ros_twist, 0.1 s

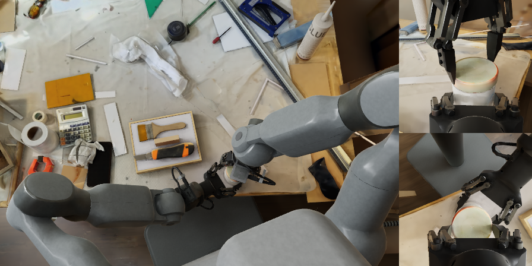R 275 -150 78, 0 0 -100, 67 74 0, 75. L 275 -152 22, 14 -86 -48, -99 -16 0, 71. Camera 127 41 1193, 26 -11 -96, -38 -93 0

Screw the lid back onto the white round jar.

right_twist: {linear: {x: 0.005, y: 0.001, z: -0.019}, angular: {x: 0.00, y: 0.00, z: 0.00}}
right_gripper: {position: 0.035}
left_twist: {linear: {x: 0.000, y: 0.000, z: 0.000}, angular: {x: 0.00, y: 0.00, z: 0.00}}
left_gripper: {position: 0.031}
